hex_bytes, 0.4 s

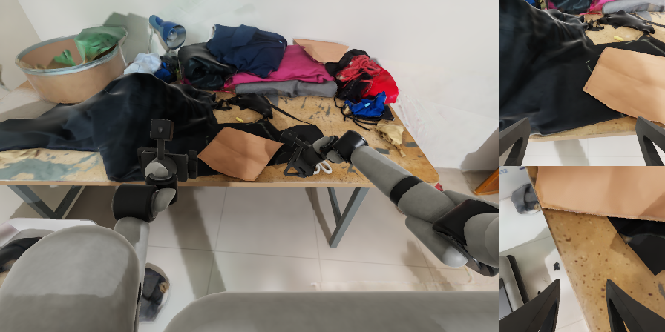R 127 577 543, -55 80 24, 40 0 92, 38. L -191 442 468, 2 40 92, 100 6 -5, 89. Base. Camera 633, 0 72 69, 100 0 0

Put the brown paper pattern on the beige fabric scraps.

80080080080080080093B8008008008008008000278EA8537FE
